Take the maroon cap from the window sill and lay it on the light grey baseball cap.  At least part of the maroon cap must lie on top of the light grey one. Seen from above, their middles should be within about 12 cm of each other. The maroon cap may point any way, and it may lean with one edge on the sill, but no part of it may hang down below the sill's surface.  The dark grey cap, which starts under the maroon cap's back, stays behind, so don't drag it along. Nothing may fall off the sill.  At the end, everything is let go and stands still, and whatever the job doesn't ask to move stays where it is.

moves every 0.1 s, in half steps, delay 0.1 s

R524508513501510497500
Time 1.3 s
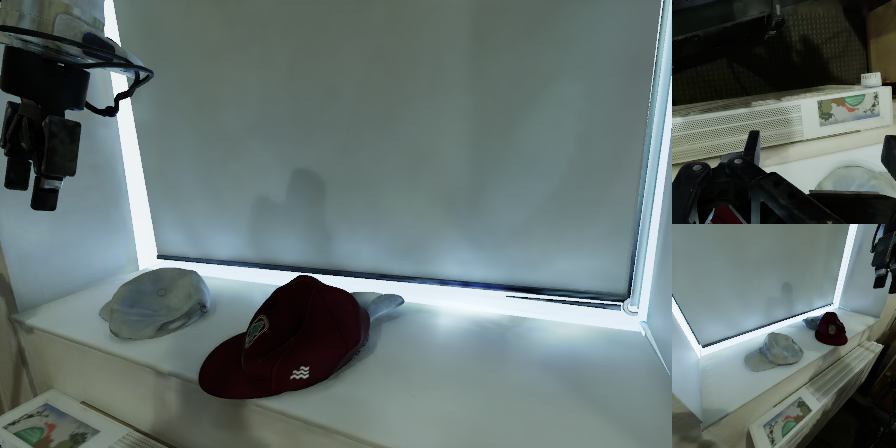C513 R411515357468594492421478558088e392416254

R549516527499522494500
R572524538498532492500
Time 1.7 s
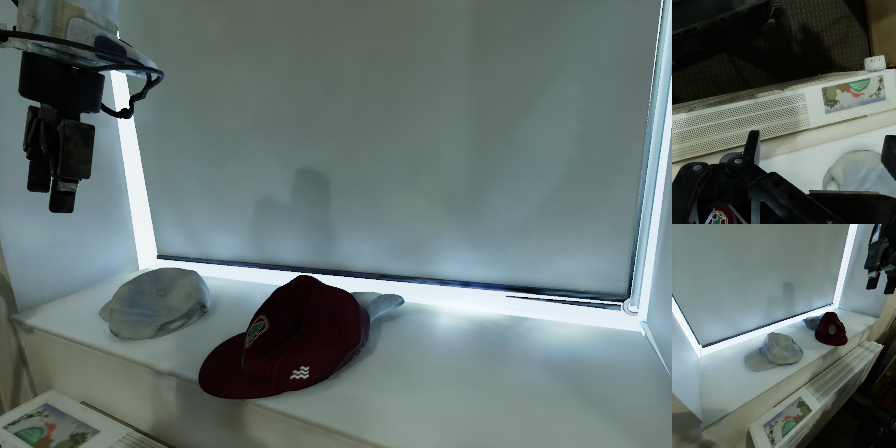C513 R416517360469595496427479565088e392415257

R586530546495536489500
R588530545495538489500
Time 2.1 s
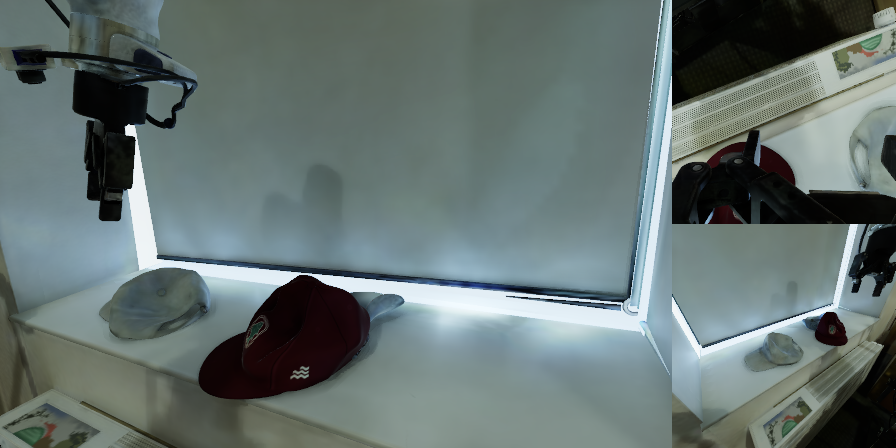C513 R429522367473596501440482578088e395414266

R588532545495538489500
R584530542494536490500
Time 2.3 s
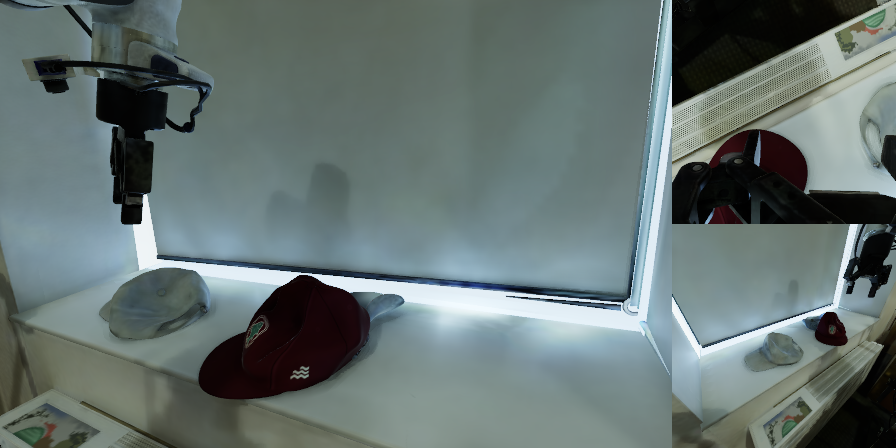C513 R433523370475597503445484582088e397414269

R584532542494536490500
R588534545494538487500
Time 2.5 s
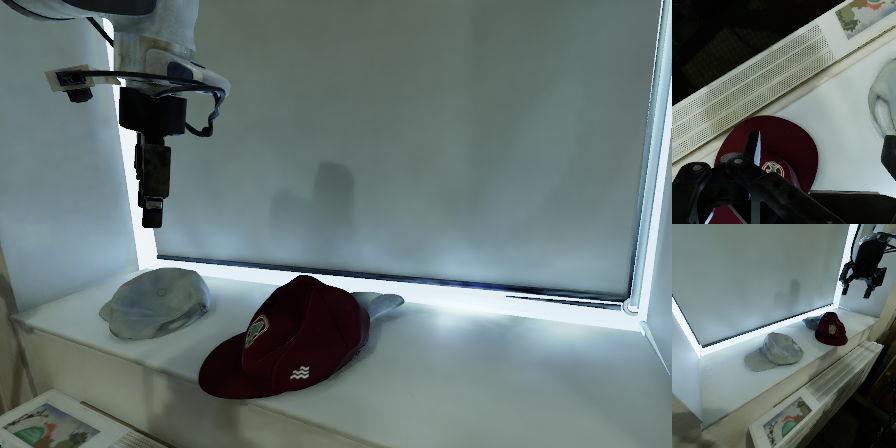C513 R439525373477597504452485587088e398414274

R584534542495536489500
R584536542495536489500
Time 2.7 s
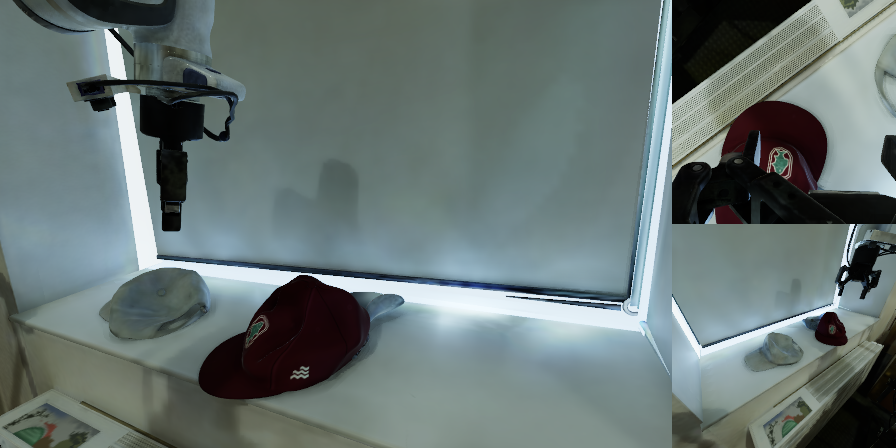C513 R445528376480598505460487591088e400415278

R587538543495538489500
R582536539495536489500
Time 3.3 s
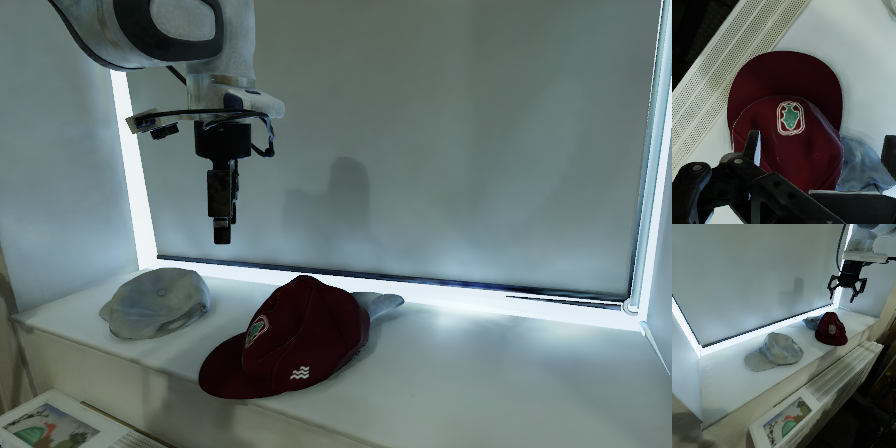C513 R461535385488599508484490598088e407418290

R580548540495536489500
R577546538495534489500
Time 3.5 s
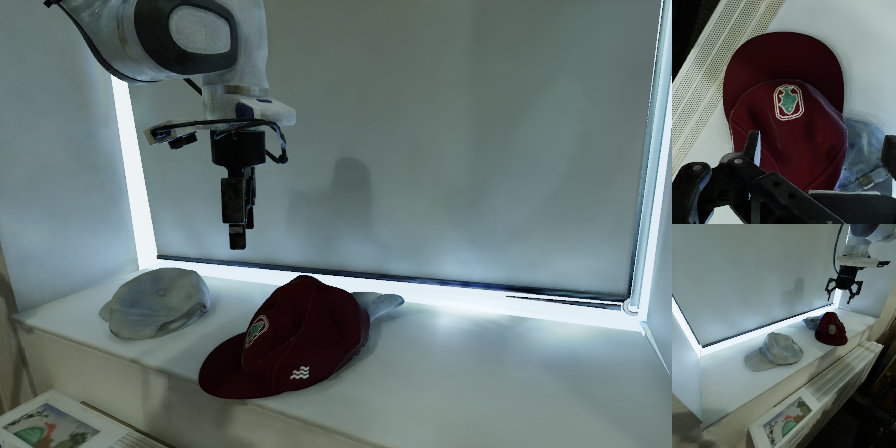C513 R466538387491599508493491599088e409420295

R559534528496526493500
R548532522496520493500
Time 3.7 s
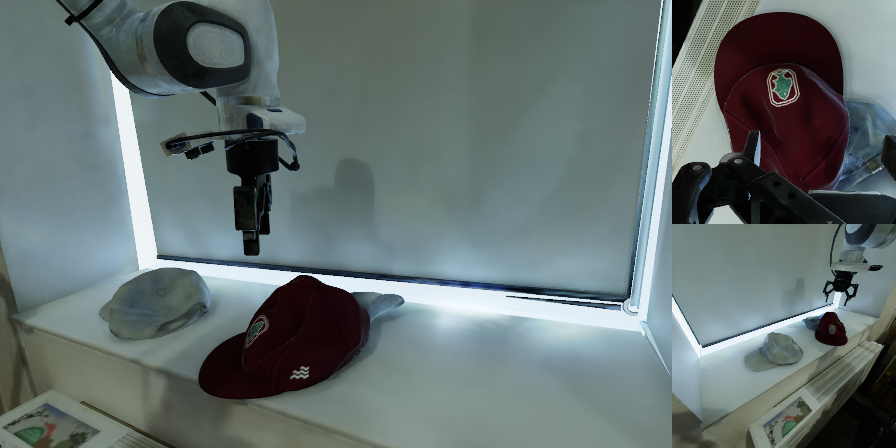C513 R471542390494599508500492600088e411422299

R542528519497516495500
R540526516499516494500
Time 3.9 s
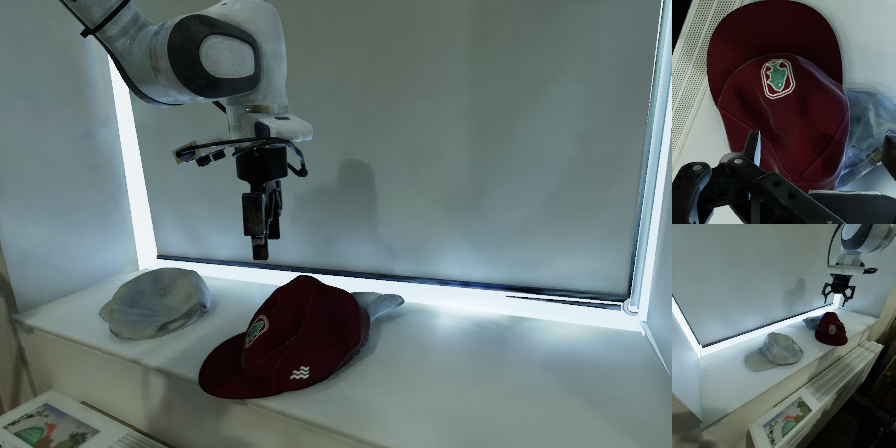C513 R474544392495600508505492600088e413423302

R536524513499514494500
R532522511497512495500
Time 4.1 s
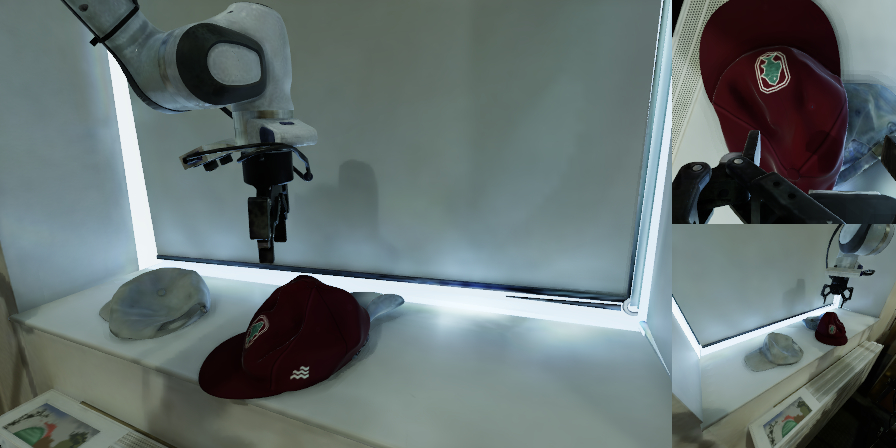C513 R476546393496600508508492599088e414425304

R527518509497510495500
R526516508498508497500
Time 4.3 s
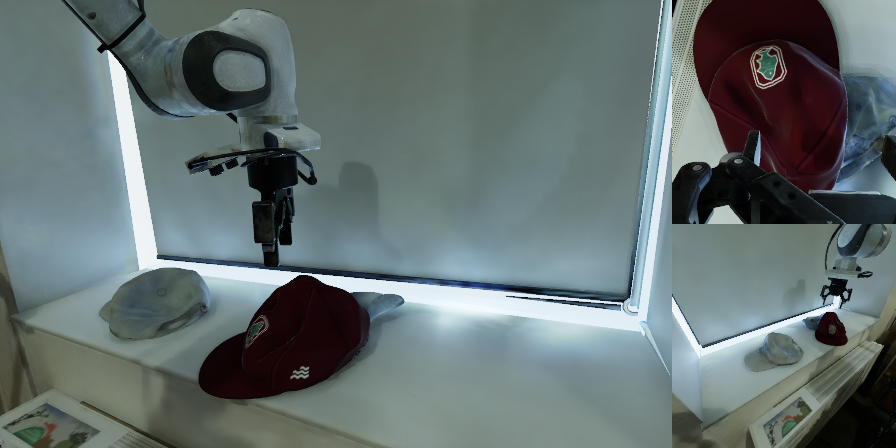C513 R477547394497600508510492599088e415426305

R523516507498508497500
R525516506498508497500
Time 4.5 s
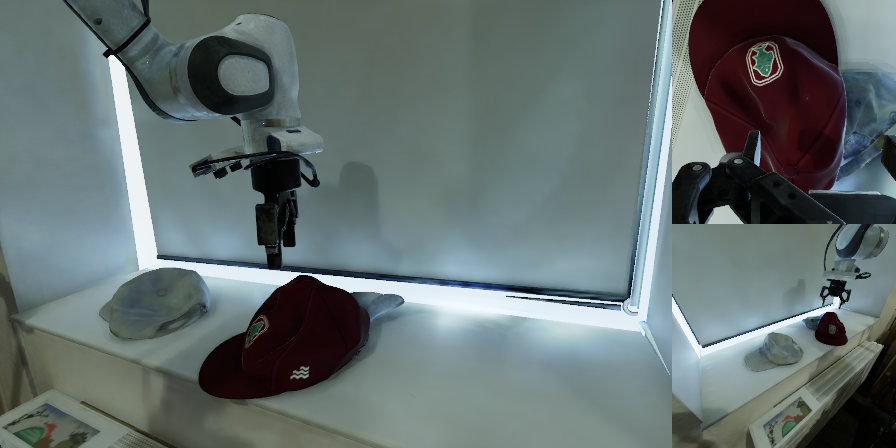C513 R479548394497600508512493599088e415427307

R522514505500508496500
R516510504500506496500
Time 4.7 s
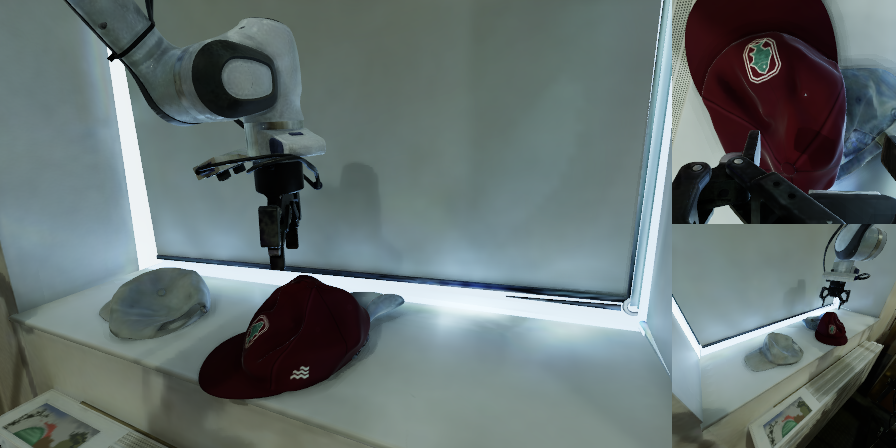C513 R480549395498600507513493599088e416427308

R513506502498504497500
R509502499
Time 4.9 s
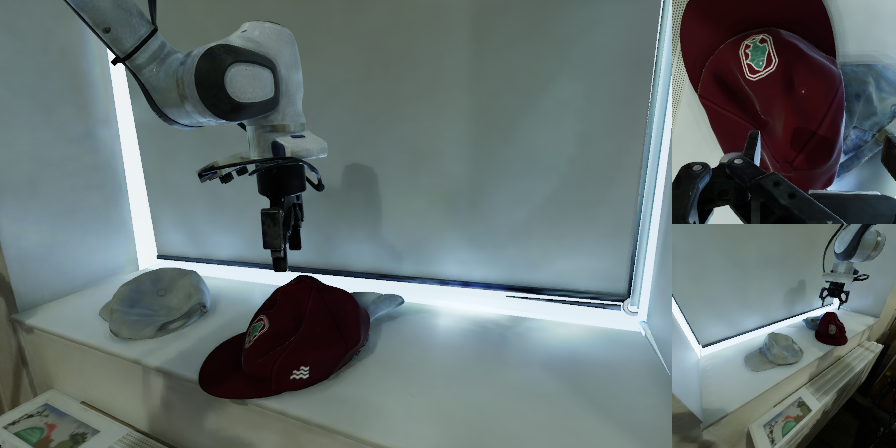C513 R481550395499600508514493599088e416428309

R508500498
R507500496
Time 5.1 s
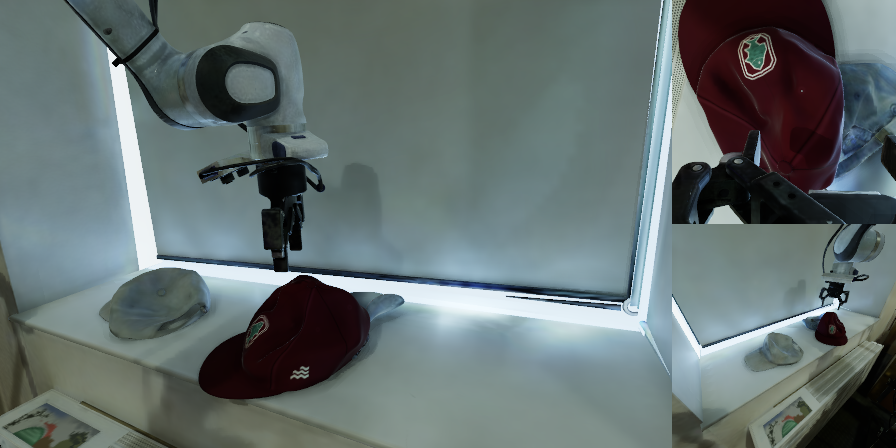C513 R481550396499600508514493599088e416428309

R505502497
R503502498
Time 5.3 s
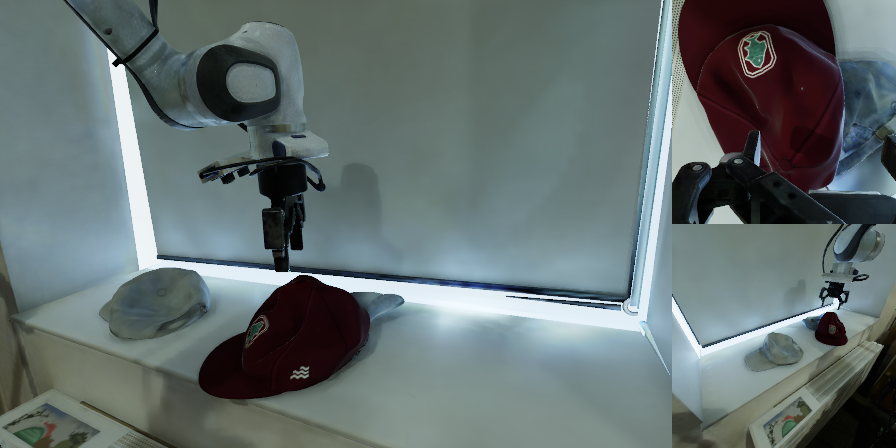C513 R481550395499600507515493599088e416428309

hold
hold
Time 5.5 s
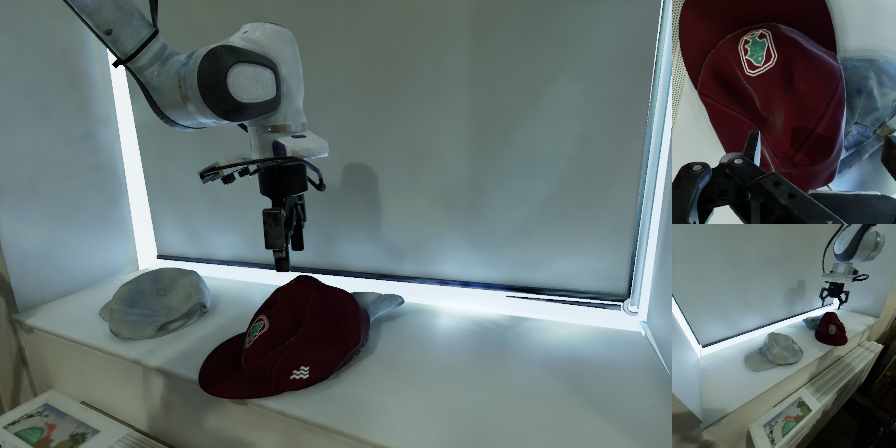C513 R482550395500600507515493599088e417428309

hold
hold
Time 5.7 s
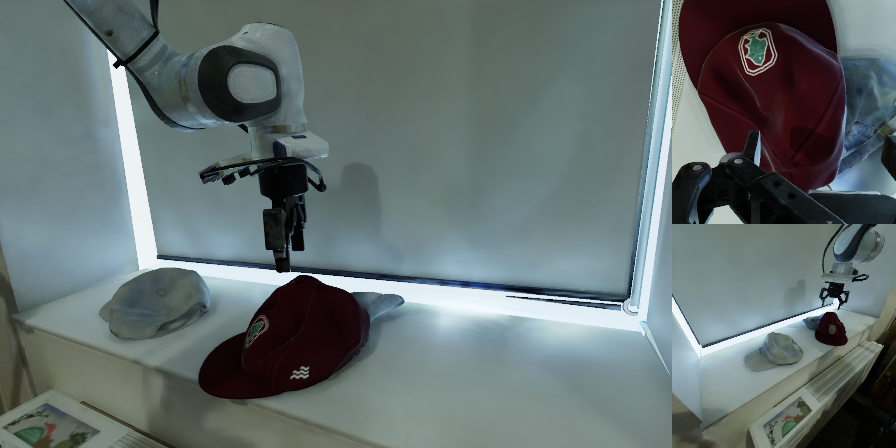C513 R482551395500600507515494599088e417428309

hold
R506524499
R513546499500498500500
R513548499
R513554502
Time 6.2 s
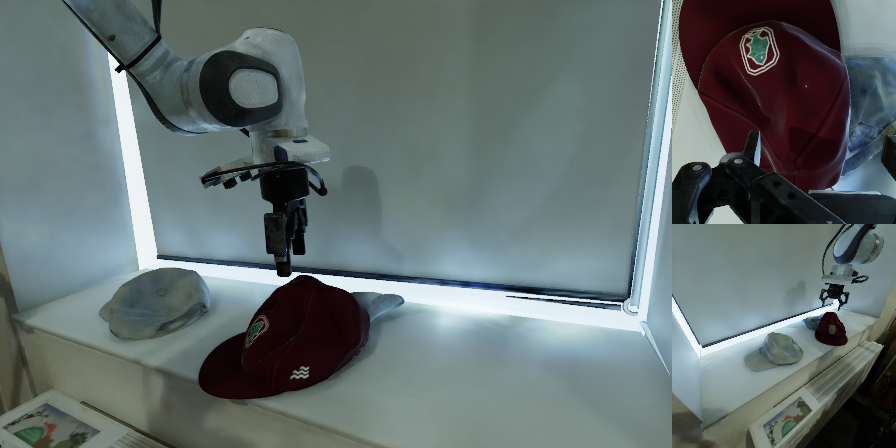C513 R482553395500600506515494599088e417429310

R509552506
R505546509505496501500
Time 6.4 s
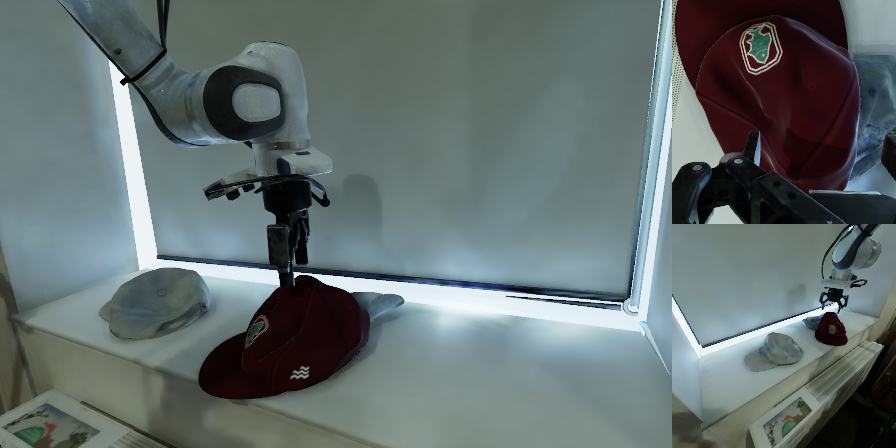C513 R483557394500600505516495599088e418431312

R503540510505494501500
R501528509507496503500
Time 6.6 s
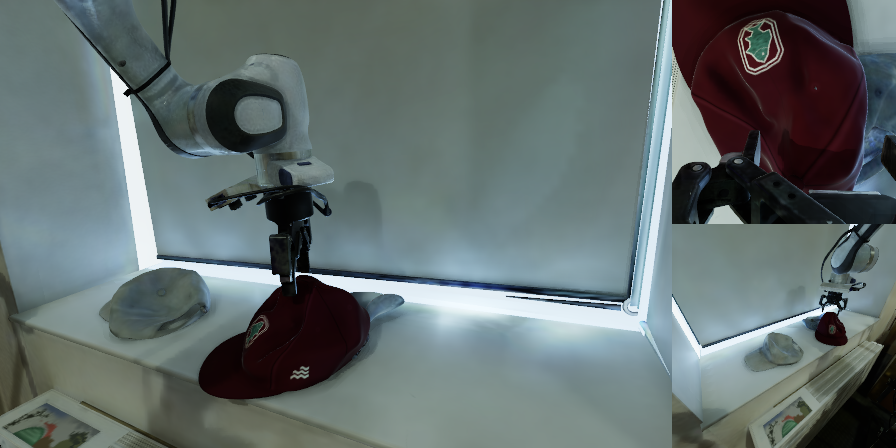C513 R484561394501600505515495599088e419432314

R497522511505496504500
R497518511505496504500
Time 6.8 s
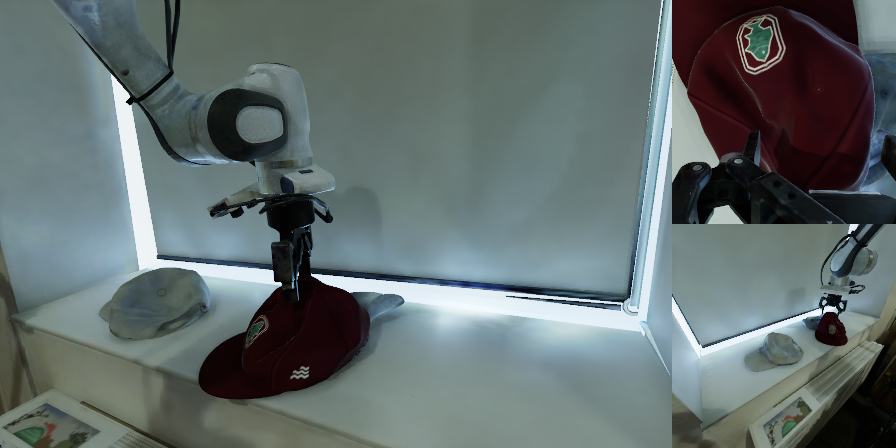C513 R484563394501600504515496599088e420433315

R496518512507496503500
R496520512507496503500
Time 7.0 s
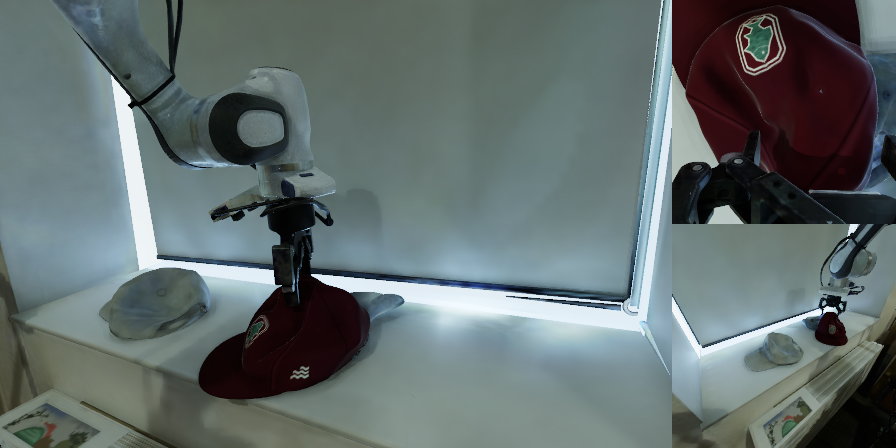C513 R484564394501600504515496599088e420434316

R496522512508498505500
R495520510508498505500
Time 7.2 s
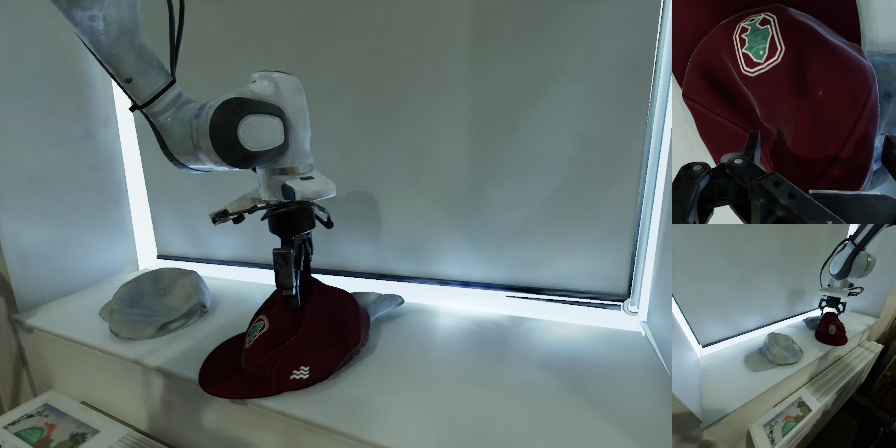C513 R484566395502600504514496599088e420434316

R496514509508498505500
R496508509507498503500
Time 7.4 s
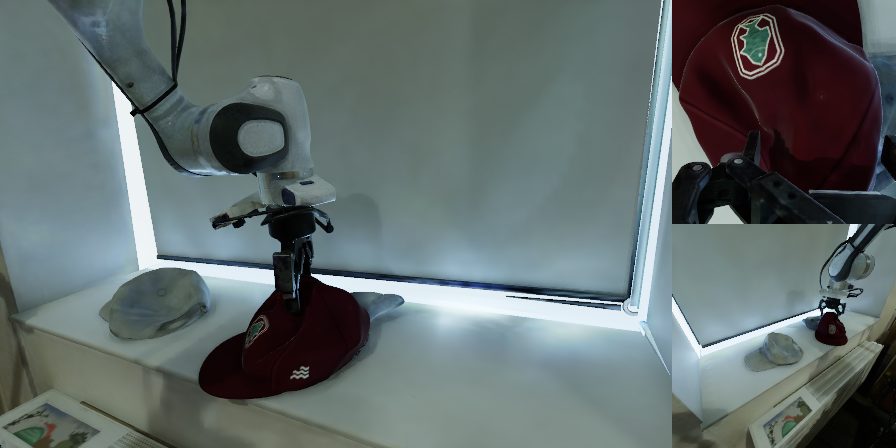C513 R484567395502600504515496599088e421435317

R496502509507496503500
R495500510505496504500
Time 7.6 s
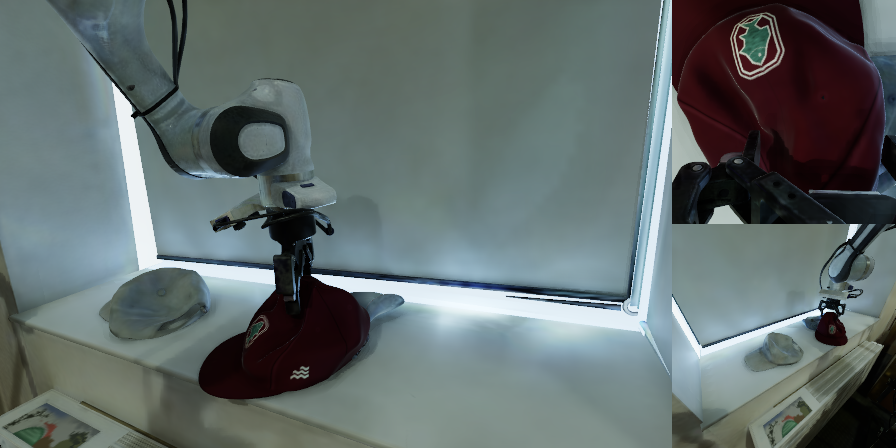C513 R484568395502600504515495599088e421435317

R494500509505496504500
R494500509505498504500
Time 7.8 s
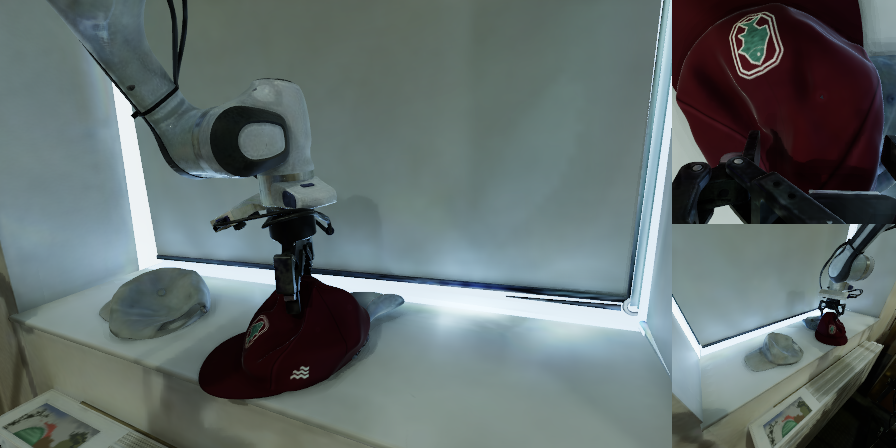C513 R484568395502600505514495599088e421435317

R494502506505498504500
hold
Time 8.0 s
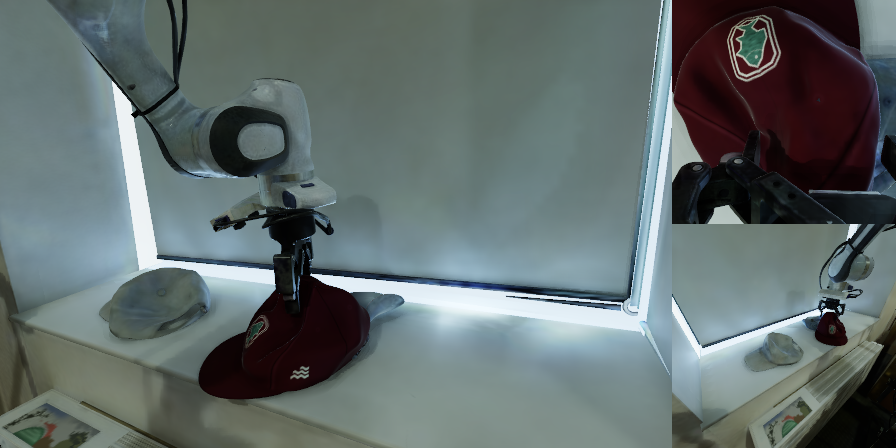C513 R484568395501600505514494599088e421435317

hold
hold
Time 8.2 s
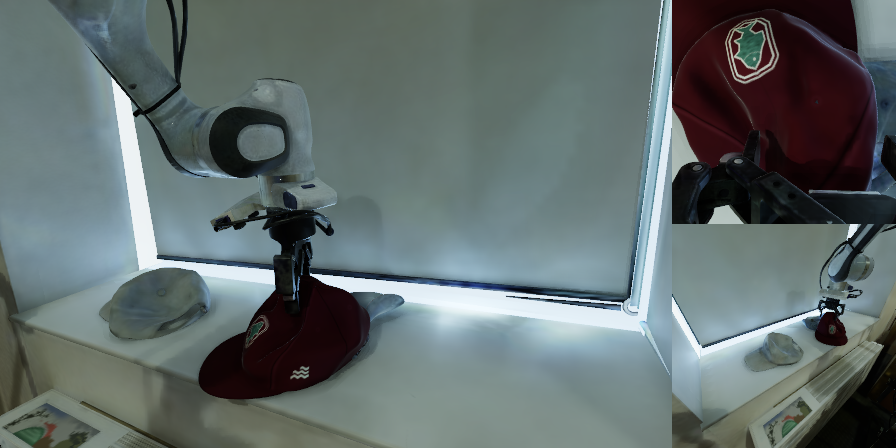C513 R483568396500600506513494599088e421435317

hold
hold
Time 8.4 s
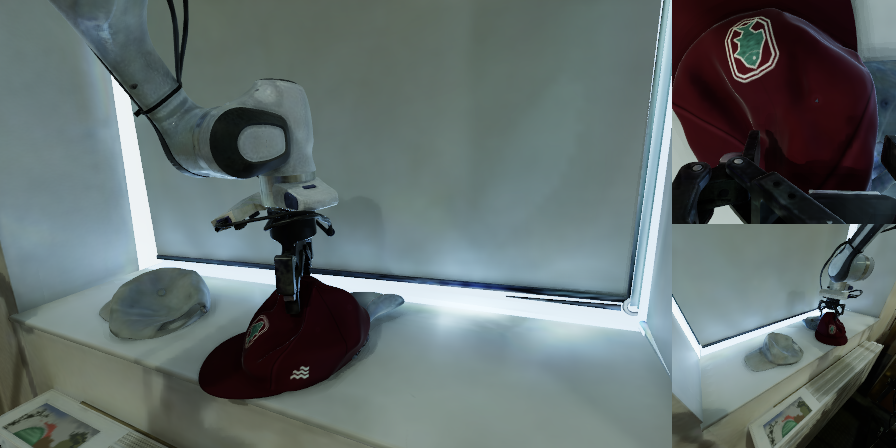C513 R484568396500600507513493599088e421435317

hold
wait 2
R501500497500500500460
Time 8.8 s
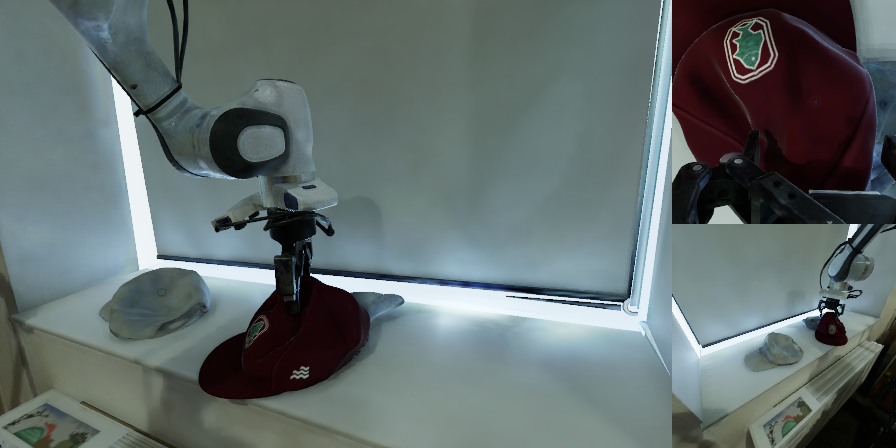C513 R484568396500600507513493599088e421435317

R501500497500500500460
R501500497500500500460
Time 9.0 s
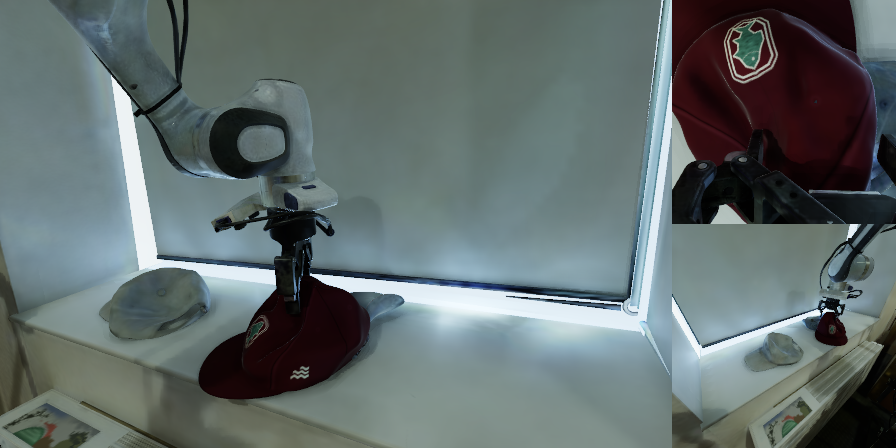C513 R484568396500600507513493599076e421435317

R501500497500500500460
R501500497500500500460
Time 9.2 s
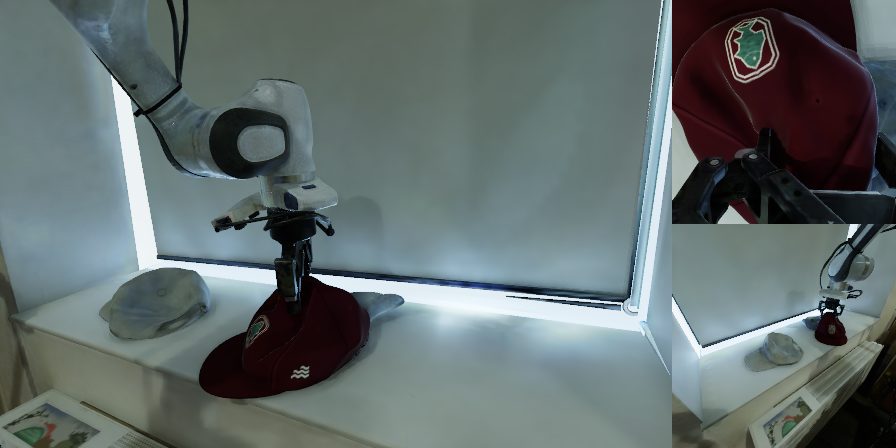C513 R484568396500600507513493599074e421435317

R501500497500500500460
R501500497500500500460
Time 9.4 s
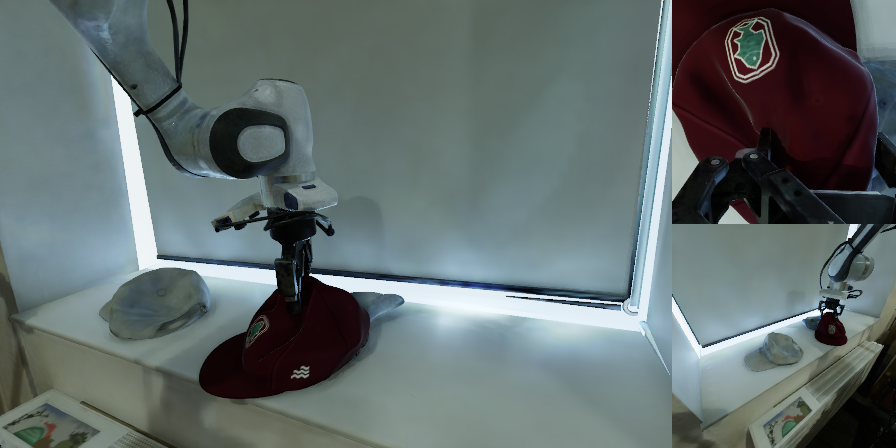C513 R484568396500600507513493599073e421435317

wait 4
R499478498
R499456498
R495420499
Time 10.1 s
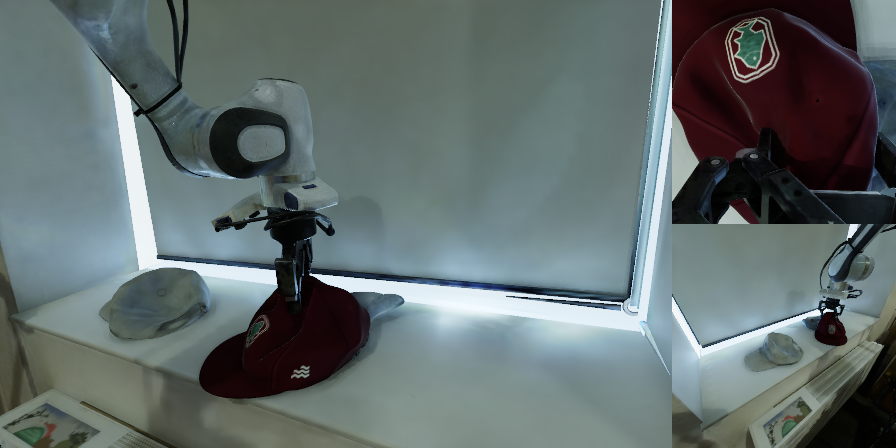C513 R484567396500600507513493599073e421435317

R490384499
R475362506
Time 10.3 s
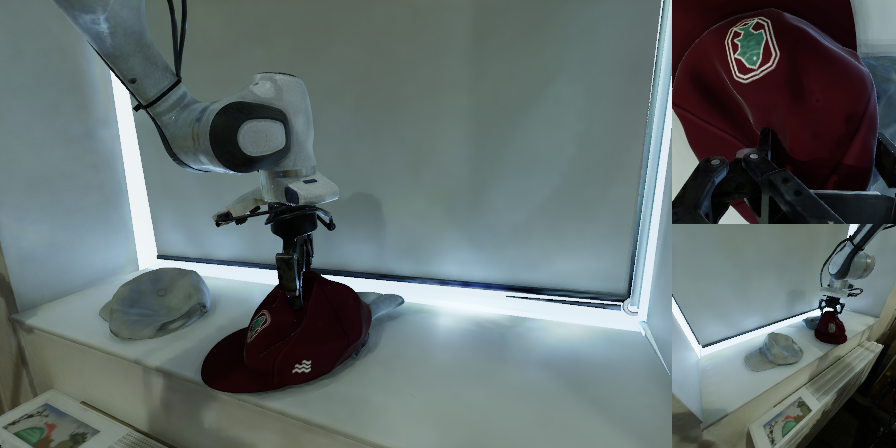C513 R484564397500600508514492599073e421434315

R462350511
R448366518
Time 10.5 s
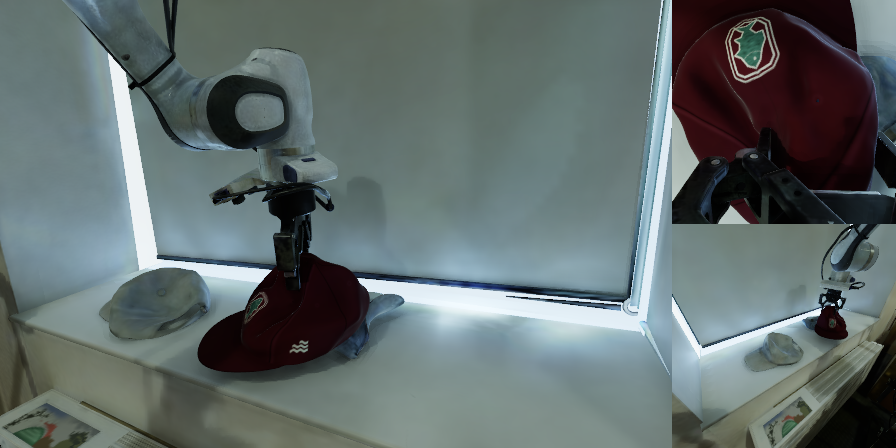C513 R483555398499600510513491599073e419431312

R437384524493502497490
R453426515492504498490
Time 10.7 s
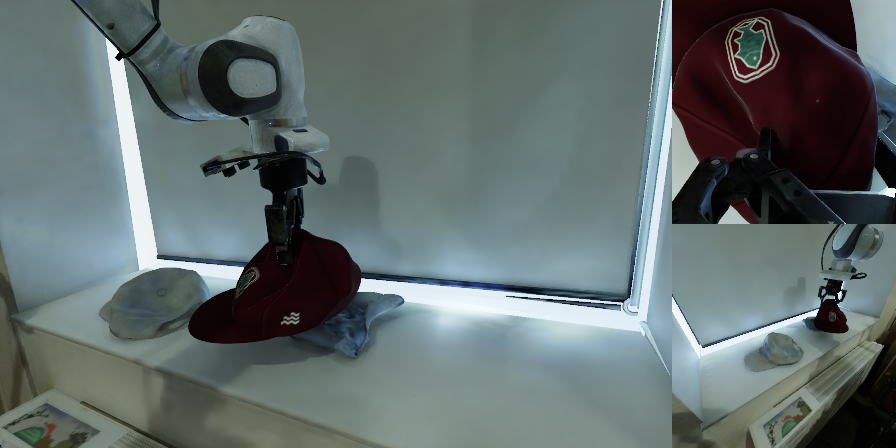C513 R480546400498599510512490599073e416428308

R473456505492504498490
R492478495492504498490
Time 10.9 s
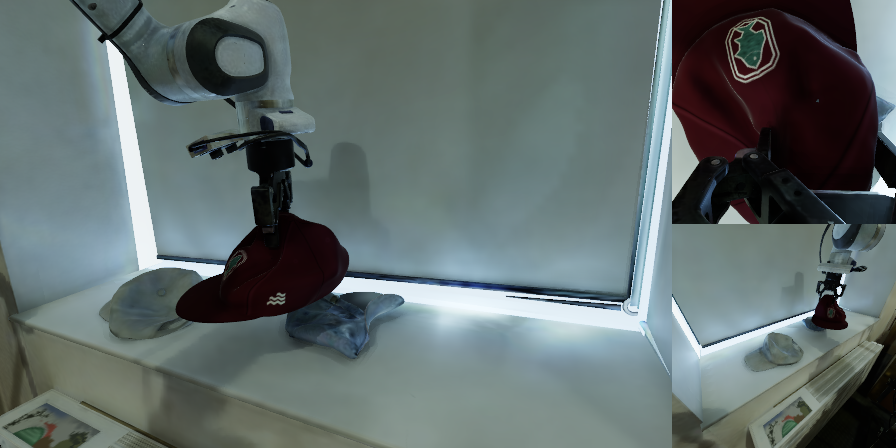C513 R475540402498599511512490599073e414426306

R504488491491504496490
R504488491492504495490
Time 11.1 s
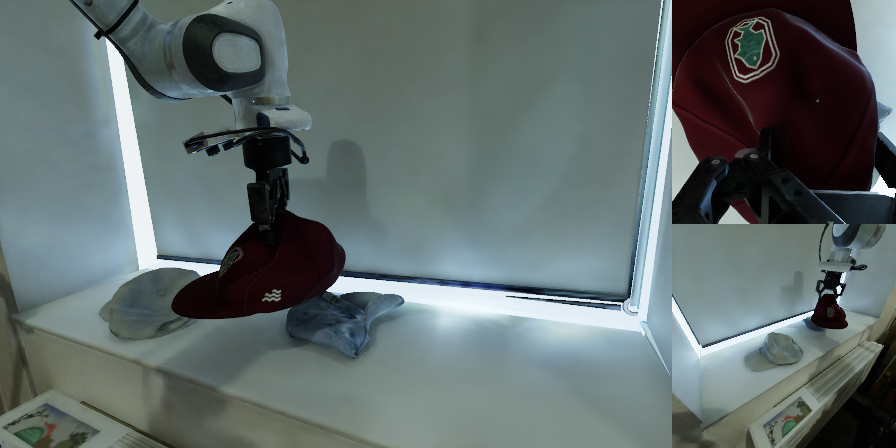C513 R475540402498599510512490599073e413425306

R503488493492504495490
R499488498493504497490
